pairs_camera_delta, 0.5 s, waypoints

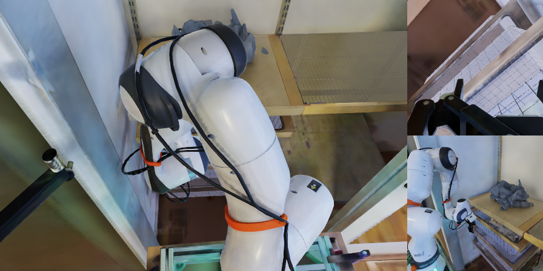R -85 112 1086, -2 40 92, -74 -62 25, 88. Camera 704, 0 -60 -80

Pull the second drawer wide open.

position x=-10 y=+45 z=+84 rotation rx=+3.4 ry=+13.0 rz=+35.7 grip=-1
